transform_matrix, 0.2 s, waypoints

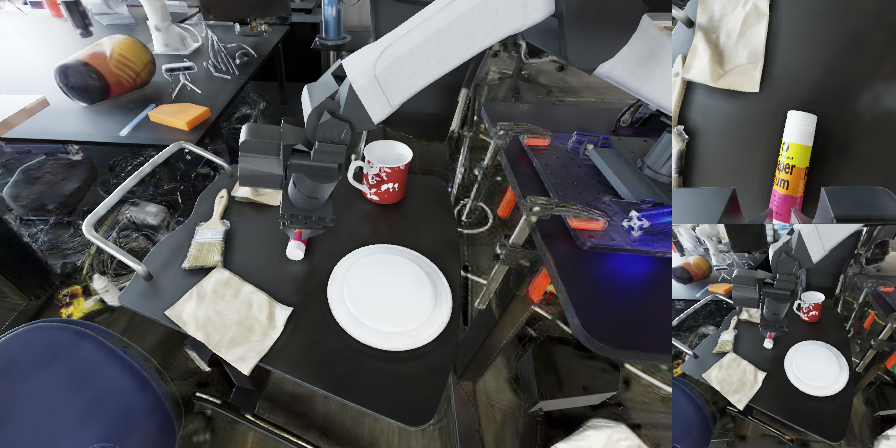R 550 89 42, 30 -46 -84, -95 -21 -22, 16. Camera 443 458 438, 8 -71 -70, -99 -11 0
matrix: 0.077 -0.952 0.297 0.550 -0.864 -0.212 -0.458 0.089 0.498 -0.221 -0.838 0.042; gripper: 0.016

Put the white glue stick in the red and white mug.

matrix: 0.095 -0.962 0.257 0.540 -0.865 -0.208 -0.456 0.087 0.492 -0.179 -0.852 0.023; gripper: 0.017
